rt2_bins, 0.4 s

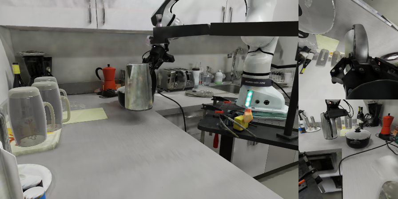R 503 168 241, 12 62 -78, -98 20 1, 42. Camera -43 1047 373, 50 -83 -26, -86 -51 0

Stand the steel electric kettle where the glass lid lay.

0 128 128 128 127 127 128 244
